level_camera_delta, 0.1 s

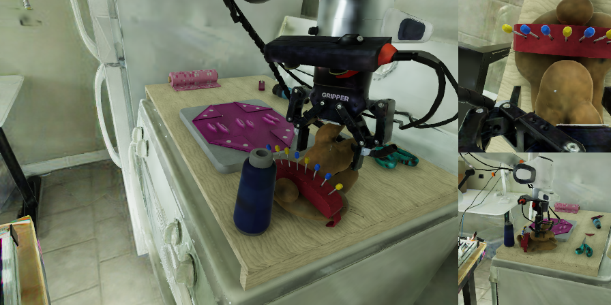R 163 220 345, 2 99 -16, -66 14 74, 88. Camera 348, 2 53 85, 100 -5 0

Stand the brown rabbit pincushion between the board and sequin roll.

R498498501500500500500
